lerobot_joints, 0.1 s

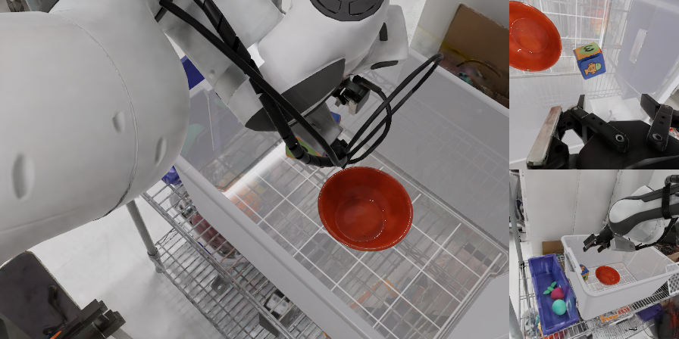R joints -6 39 15 -89 12 149 -12, 786 125 246, 34 30 -89, -18 95 25, 88. Camera 381 -173 829, 35 37 -86, 73 -69 0
{"j1.pos": -5.8, "j2.pos": 39.0, "j3.pos": 15.0, "j4.pos": -89.3, "j5.pos": 12.5, "j6.pos": 149.0, "j7.pos": -12.4, "grip.pos": 100}

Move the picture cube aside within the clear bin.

{"j1.pos": -6.8, "j2.pos": 43.0, "j3.pos": 16.7, "j4.pos": -90.9, "j5.pos": 12.2, "j6.pos": 155.8, "j7.pos": -20.7, "grip.pos": 100}
